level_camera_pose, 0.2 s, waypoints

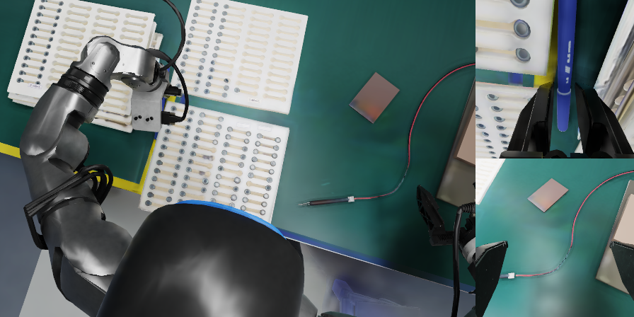R 307 528 40, -8 61 78, 100 6 6, 82. L -148 687 245, 2 99 11, -99 0 11, 17. Camera 688, 0 99 16, 100 0 0
R577632260492561578600506506082 L463672311502599511401500511017

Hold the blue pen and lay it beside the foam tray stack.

L462674310501599510401500511016
